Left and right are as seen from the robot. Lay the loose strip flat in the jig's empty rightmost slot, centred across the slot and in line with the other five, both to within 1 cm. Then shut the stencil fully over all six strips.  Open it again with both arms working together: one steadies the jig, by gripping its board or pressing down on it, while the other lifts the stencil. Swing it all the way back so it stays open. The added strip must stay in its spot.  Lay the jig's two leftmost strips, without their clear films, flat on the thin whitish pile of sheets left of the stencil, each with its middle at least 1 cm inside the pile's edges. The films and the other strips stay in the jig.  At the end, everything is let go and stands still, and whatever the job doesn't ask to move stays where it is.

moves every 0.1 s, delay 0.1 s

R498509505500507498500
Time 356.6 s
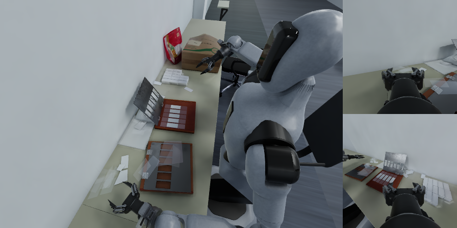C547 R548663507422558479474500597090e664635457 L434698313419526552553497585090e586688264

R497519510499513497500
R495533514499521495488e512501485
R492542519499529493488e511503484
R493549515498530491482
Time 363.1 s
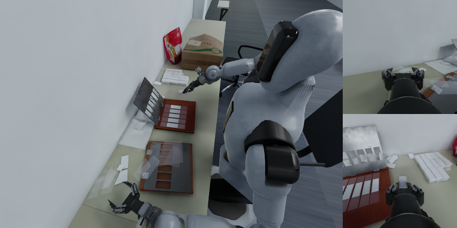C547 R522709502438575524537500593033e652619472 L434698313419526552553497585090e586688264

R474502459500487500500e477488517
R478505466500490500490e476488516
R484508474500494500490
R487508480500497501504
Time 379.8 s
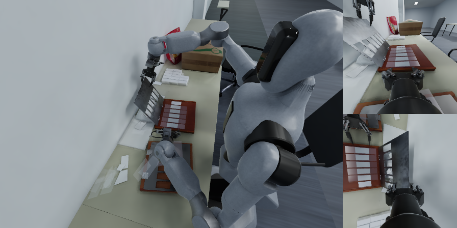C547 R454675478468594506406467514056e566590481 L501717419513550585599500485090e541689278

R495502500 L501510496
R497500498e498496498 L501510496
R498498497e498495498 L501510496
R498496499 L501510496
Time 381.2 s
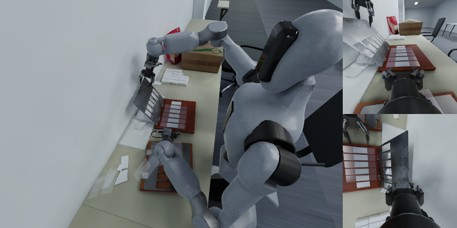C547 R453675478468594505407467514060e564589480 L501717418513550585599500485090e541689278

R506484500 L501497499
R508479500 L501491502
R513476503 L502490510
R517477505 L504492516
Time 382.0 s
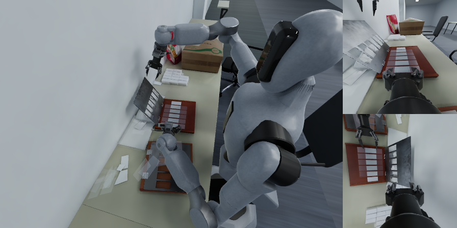C547 R467660483467594505407467514060e579586484 L503715426512553584599500486085e538690285

R527488512 L500501505e492497500
R519492509 Le491496497
R510497504 L499502498
R504499502
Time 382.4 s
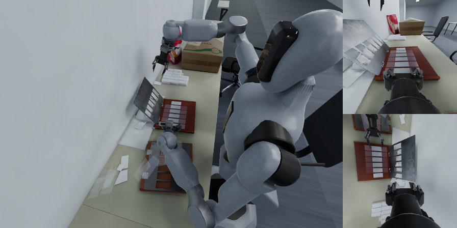C547 R476656487467594505407467514060e589585485 L503715428512553584599500486083e537689285

hold
hold
R501501502
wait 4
L500502499
L499505498
L499506498
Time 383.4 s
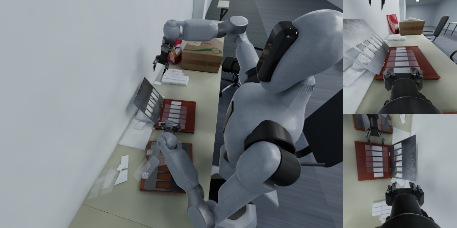C547 R477656487467594505407467514060e590585486 L503715428512553584599500486083e537689285

L500508497
L500507497
L500508497e496497494
L500507498e496497494
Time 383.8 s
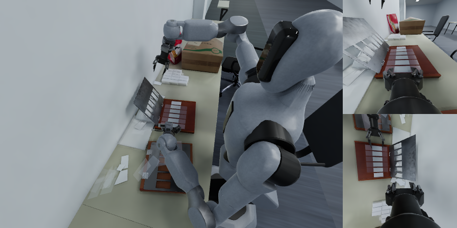C547 R477656487467594505407467514060e590585486 L503717427512553584599500486083e537689284

L499507497
L499507497
L499509496
L500500500500500500500
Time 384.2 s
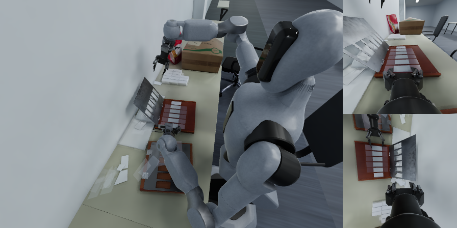C547 R477656487467594505407467514060e590585486 L503718426512552585599500486083e536688283

hold
hold
hold
L500501499500500500483
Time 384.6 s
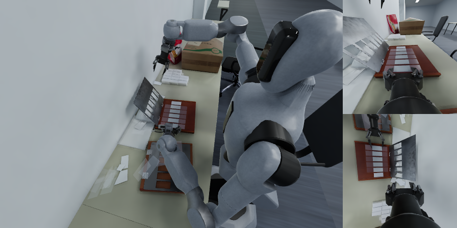C547 R477656487467594505407467514060e590585486 L503718426512552585599500486083e536688283

L500501499500500500483
L499501499500500500489
L499502499500500500493
L499501499500500500493
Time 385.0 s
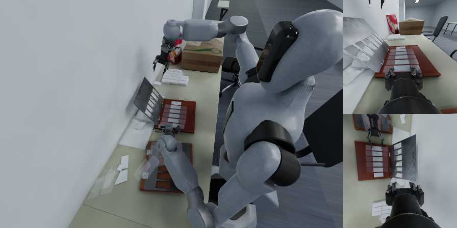C547 R477656487467594505407467514060e590585486 L503718426512552585599500486074e536688283

L499501499500500500493
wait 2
L500496499
L500490499
L495480493
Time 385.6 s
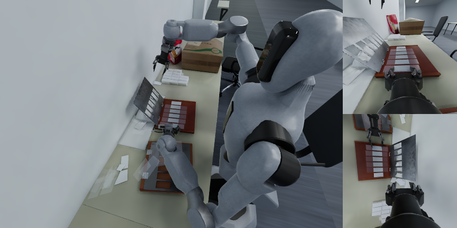C547 R477656487467594505407467514060e590585486 L503718426512552584599500486074e536688282

L489471489
L474477475501502501490
L465487463501504501490
L450496464500503501490
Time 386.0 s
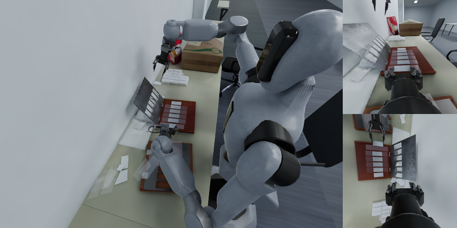C547 R477656487467594505407467514060e590585486 L497711417515552584599500483074e531684278

L446497473500503500490
L441498486500503500490
L437500493500503501490
L438500498501503500490
